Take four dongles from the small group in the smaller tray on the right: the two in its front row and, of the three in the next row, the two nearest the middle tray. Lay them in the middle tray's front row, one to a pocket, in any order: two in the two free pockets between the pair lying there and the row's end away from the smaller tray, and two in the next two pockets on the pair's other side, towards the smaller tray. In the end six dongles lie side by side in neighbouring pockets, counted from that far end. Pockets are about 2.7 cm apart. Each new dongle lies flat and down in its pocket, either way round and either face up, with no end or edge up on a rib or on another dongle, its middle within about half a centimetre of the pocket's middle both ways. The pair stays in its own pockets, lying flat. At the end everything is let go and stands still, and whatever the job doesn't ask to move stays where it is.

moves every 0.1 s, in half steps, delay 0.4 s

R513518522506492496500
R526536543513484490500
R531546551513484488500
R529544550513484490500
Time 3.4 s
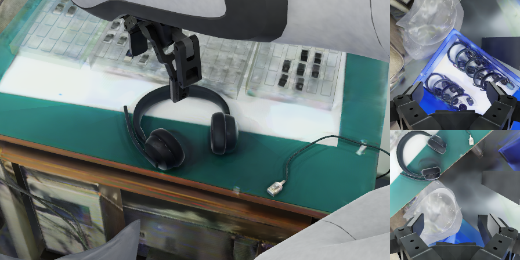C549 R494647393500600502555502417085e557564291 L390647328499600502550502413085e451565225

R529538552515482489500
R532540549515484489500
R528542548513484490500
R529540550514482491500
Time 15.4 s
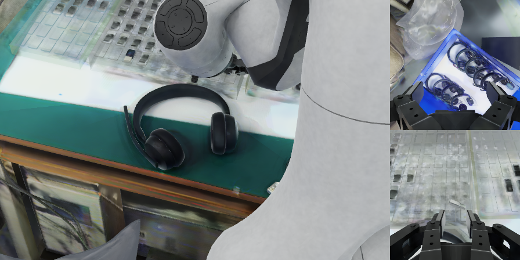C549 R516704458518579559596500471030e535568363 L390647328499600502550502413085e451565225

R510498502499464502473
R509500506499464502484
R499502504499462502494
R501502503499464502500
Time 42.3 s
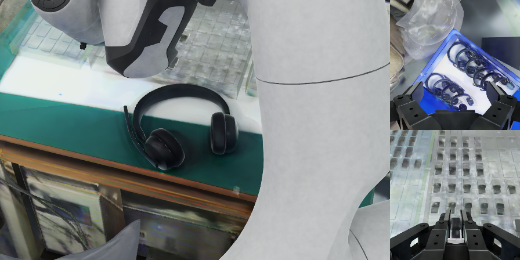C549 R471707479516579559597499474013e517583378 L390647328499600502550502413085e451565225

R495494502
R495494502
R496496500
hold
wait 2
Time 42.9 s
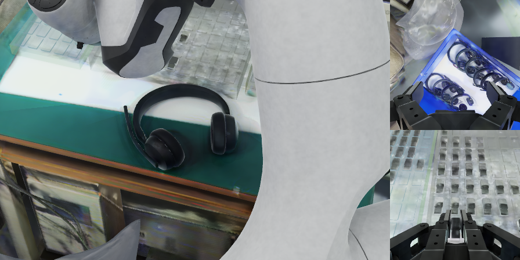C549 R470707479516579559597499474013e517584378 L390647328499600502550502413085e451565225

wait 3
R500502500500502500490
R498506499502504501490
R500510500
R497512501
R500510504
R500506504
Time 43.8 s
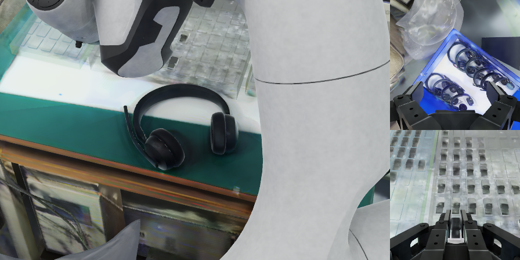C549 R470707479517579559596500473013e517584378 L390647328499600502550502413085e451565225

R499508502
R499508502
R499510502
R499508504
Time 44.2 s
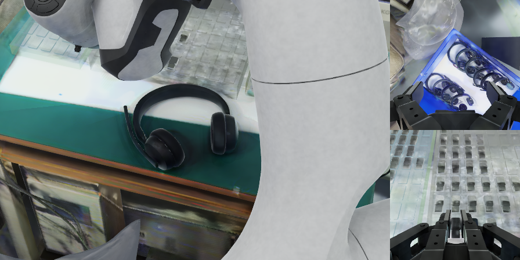C549 R470709479517579559596500472013e516584378 L390647328499600502550502413085e451565225

R499510504
R500500500
hold
hold
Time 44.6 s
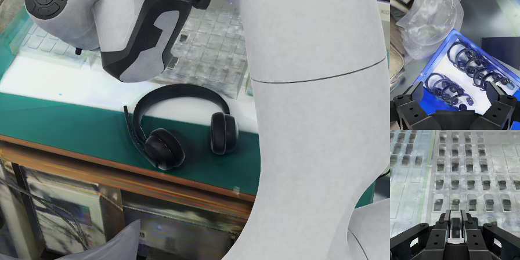C549 R470710479517579559596500472013e516585379 L390647328499600502550502413085e451565225

hold
R500496500500500500514
R500492500500500500507
R512472498500500500507
R525458497
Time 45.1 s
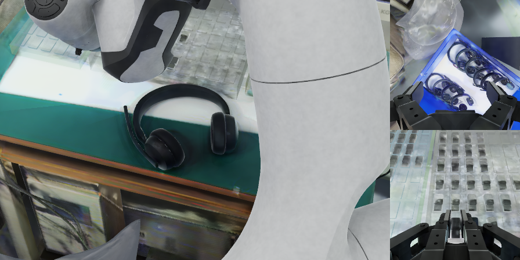C549 R470710479517579559596500472013e516585379 L390647328499600502550502413085e451565225

R550464494499500502507
R566482492500500504507
R573496490500500506505
R570494491501500507500
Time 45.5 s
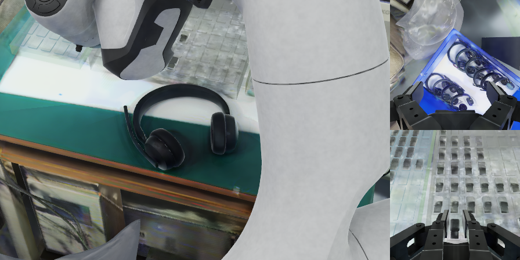C549 R471706479517578560596500472020e517583377 L390647328499600502550502413085e451565225

R568494492503500508500
R566502490504498506500
R568502491502498505500
R569498493501500507500
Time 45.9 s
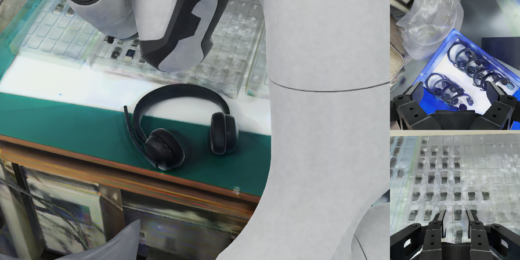C549 R486702477514579560596504472027e524577373 L390647328499600502550502413085e451565225

R567496494501500507500
R568500492502500505500
R568500492502500505500
R565500494503500508500
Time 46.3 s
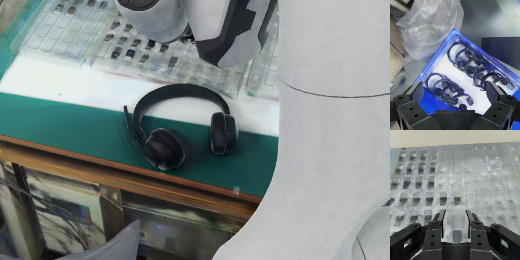C549 R501702475511579561596509472027e529575372 L390647328499600502550502413085e451565225

R569498495503498508500
R569498495504498506500
R564498495502500505500
R562504495501500507500
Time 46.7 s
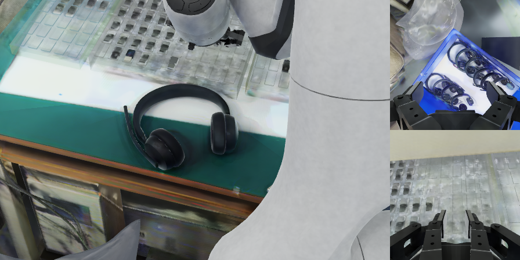C549 R515702474508578562595513472027e535573371 L390647328499600502550502413085e451565225

R564510495501498507500
R564512497503498508500
R536508501
R523508503
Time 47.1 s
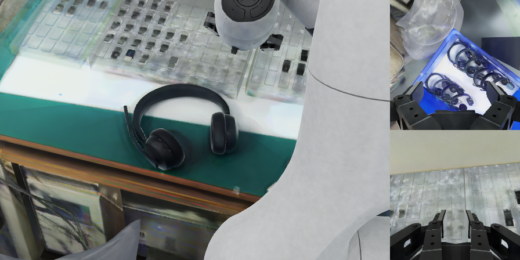C549 R530702472504578562594517472027e544573371 L390647328499600502550502413085e451565225

R518508503503500503500
R532512500e559512498
R532510500e564514495
R522508500501500503500
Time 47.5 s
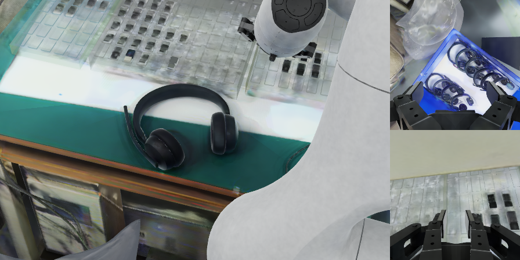C549 R539704471502578563594521473027e553575371 L390647328499600502550502413085e451565225

R510506502
R505502504
R511502504
R514504503e543514494
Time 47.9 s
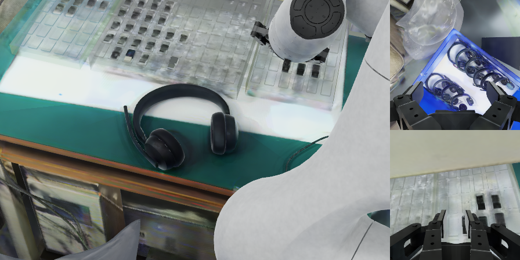C549 R546707470501577563593522472027e560576370 L390647328499600502550502413085e451565225

R514504503501500503500e551516490
R512504503
R506502502
R488494508
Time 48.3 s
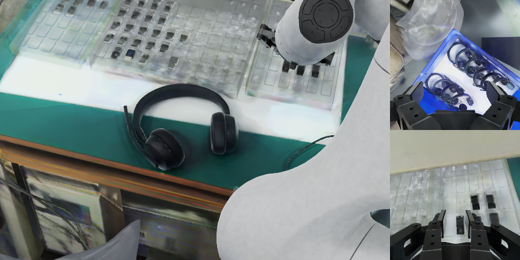C549 R547707470500577564593523473027e564577370 L390647328499600502550502413085e451565225

R496496505
R506498502
hold
hold
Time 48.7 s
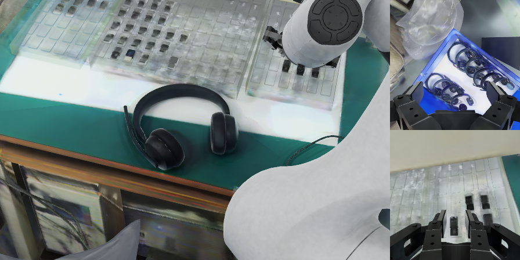C549 R548708470499577564593524473027e569579369 L390647328499600502550502413085e451565225

R497500503
hold
hold
hold
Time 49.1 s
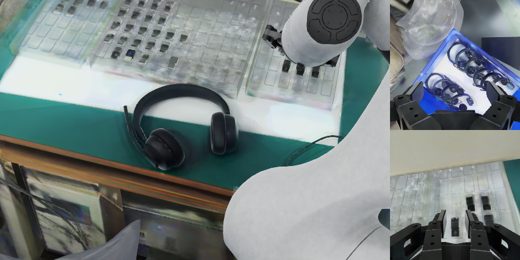C549 R549707470499577564593524472027e569579369 L390647328499600502550502413085e451565225

R499504502500500500489
R499506504500498500489
R499508504500498500492
R499508502e527512498
R500508500e530512495
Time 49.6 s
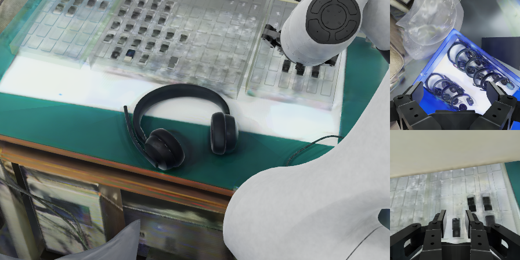C549 R549708471499577564593524472024e570579369 L390647328499600502550502413085e451565225

R503508497
R501508496
R495504502
R497506501
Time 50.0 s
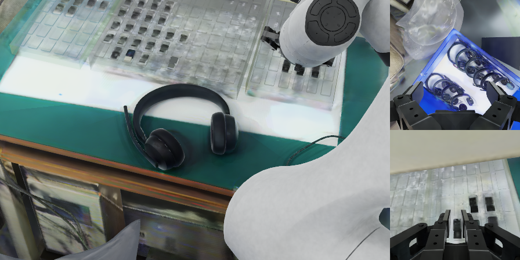C549 R548709471499577564593524473016e571580370 L390647328499600502550502413085e451565225

R500508500e523512496
R500500500
hold
hold
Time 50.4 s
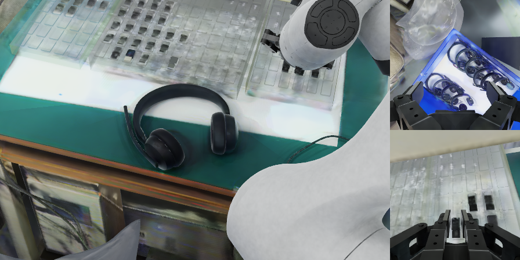C549 R548710471499577564593524473016e574582369 L390647328499600502550502413085e451565225

hold
R500500500500500500511
R500500500500500500511e490496503
R500502500497500486508e455482510
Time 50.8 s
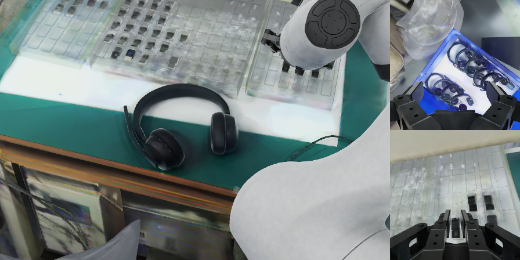C549 R548710471498577564593524474016e576583368 L390647328499600502550502413085e451565225

R501504498491500473500
R491502501490502466500
R489506500490500466500
R499508497492500482500
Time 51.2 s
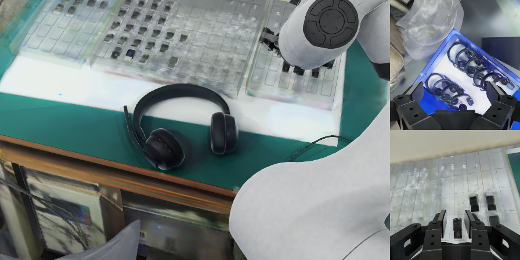C549 R549710471499577564594523474027e574582369 L390647328499600502550502413085e451565225

R503504497
hold
hold
R493500501
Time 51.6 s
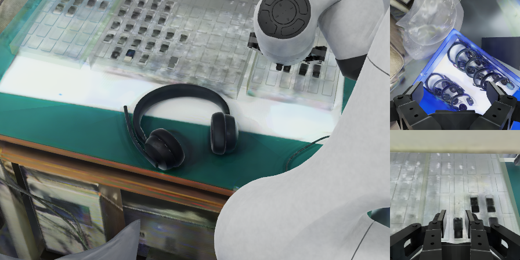C549 R547711471517578560596500473027e561577372 L390647328499600502550502413085e451565225

R497500503
hold
hold
hold
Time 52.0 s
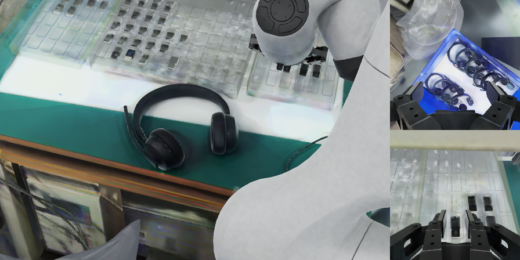C549 R547711471517579559596500473027e560577372 L390647328499600502550502413085e451565225

hold
R501498498500500500489
R503498499500500500489
R501500498500500500476
R498502499500500500485
